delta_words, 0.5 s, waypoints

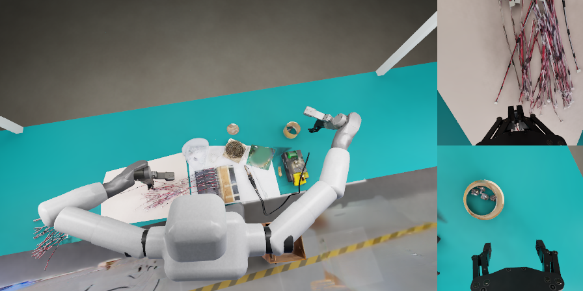R 515 1089 525, -12 89 43, 45 -34 83, 71. L -378 1179 208, -9 100 0, 15 1 -99, 5. Camera 1254, -1 94 34, 100 1 0

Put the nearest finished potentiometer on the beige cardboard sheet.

R right 0 open 1 L left 41 down 27 away 2 ccw 1 close 5
